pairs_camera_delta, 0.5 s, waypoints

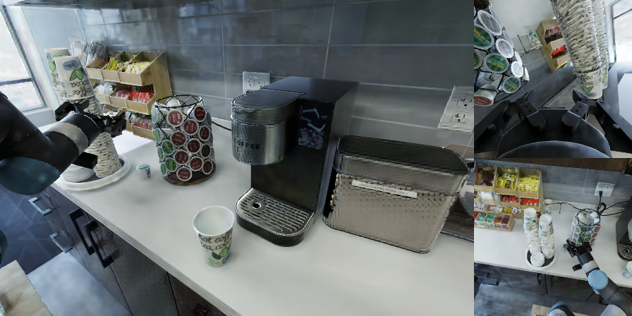R -361 -135 629, 1 -58 81, -94 -29 -20, 85. Camera 457, -3 -88 -48

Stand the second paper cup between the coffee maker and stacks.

position x=-117 y=-88 z=-5 rotation rx=+8.1 ry=+4.7 rz=-22.2 grip=+1
